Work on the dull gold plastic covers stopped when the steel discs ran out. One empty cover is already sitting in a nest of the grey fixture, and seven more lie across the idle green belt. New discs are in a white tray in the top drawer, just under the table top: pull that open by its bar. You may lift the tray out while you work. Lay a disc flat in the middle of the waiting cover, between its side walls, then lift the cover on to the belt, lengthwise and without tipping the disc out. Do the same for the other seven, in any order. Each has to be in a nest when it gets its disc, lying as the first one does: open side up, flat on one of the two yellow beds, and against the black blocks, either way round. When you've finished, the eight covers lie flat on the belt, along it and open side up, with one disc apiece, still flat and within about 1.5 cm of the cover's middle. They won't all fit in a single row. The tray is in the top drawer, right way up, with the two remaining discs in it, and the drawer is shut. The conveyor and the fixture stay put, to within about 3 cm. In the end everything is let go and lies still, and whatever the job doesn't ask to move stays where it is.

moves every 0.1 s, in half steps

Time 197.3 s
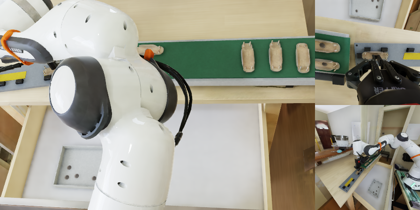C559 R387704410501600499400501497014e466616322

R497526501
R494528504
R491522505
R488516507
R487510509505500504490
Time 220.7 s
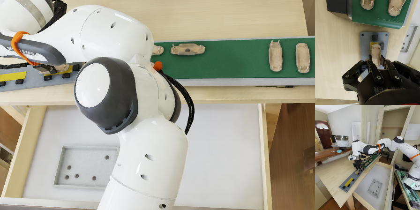C559 R386705410500600498501498400032e469626326

R502492510505496503490
R504494506
R505494503
R507496499
R506498496
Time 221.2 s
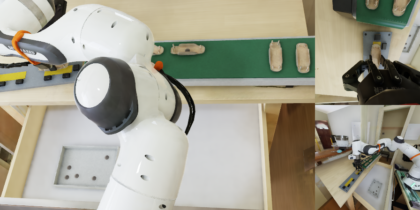C559 R385704412499600500502500400032e469626326

R503500493
R502500492
R500502491
R499502493
R500500496
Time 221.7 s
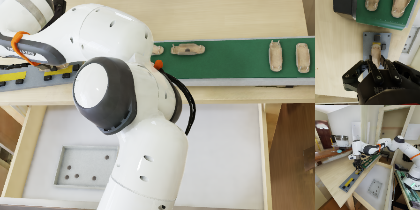C559 R386704412500600501503501400032e469625326

hold
hold
hold
hold
hold
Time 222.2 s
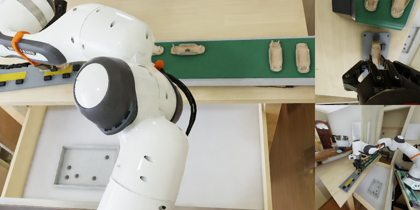C559 R386704411500600500503500400032e470625326

R500514500
R503528499
R504536497
R503538499
R505524498
R506510496
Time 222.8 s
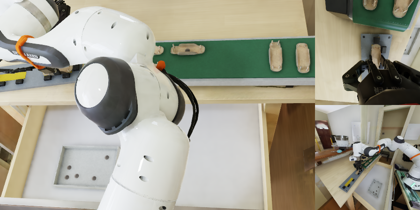C559 R387708411500600500503500400032e470625326

R504502497
R502502496
R499504497
R499504497
R499504497
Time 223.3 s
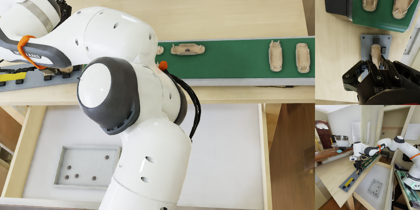C559 R388708411499600500503500400032e471625325

R499504497
R499504497
R499504497
R499504497
R499504497
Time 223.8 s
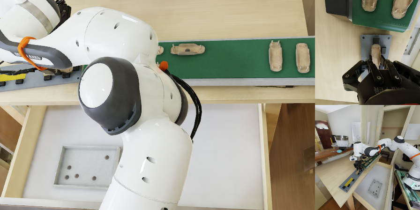C559 R388708411500600501502501400032e472625325

R499504497
R499504497
hold
hold
hold
R499502497498500499516
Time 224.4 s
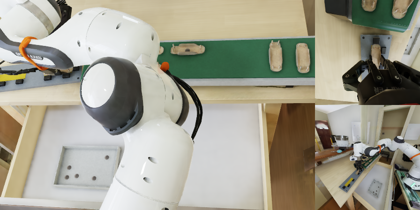C559 R388708411499600501502501400032e472626325

R499502497498500499516
R499502497498500499516
R498500504500502500508
R498492508
R499488511
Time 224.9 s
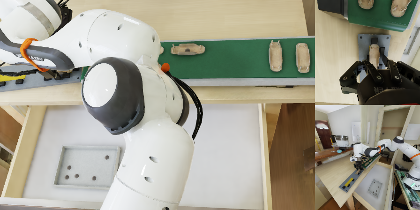C559 R387710409499600499502499400049e472627326

R501490512
R502492510
R504494511
R503494508
R502496505
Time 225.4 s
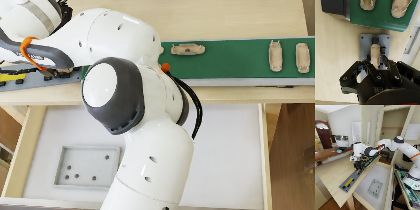C559 R387709410499600500501500400049e472627326

R501480503
R502462501
R501424494
R503390484
R504396436496502498483
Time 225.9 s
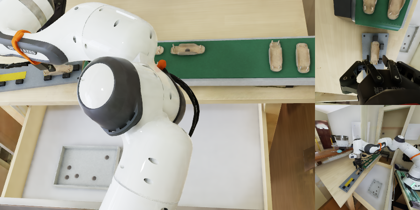C559 R386698410499600501501501400047e472623324

R508414391496506498483
R514460345496510498486
R520500310497512496500
R523534294497512496500
R520554292498512499500
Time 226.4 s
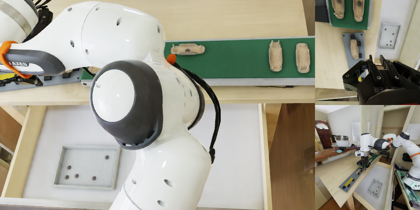C559 R385690385501600500495500400031e482614316

R516582304499510502500
R513602316501510503500
R511630343501506503500
R508646368503504504500
R504662393
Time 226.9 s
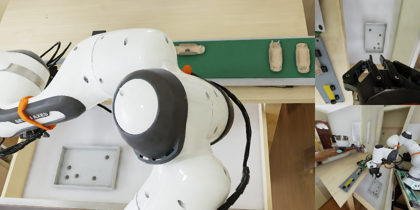C559 R387712356502600499491499400031e490612310

R503670410502502505500
R499672428502500505500
R494672437501500507500
R489654453501500507500
R486638460497500510500
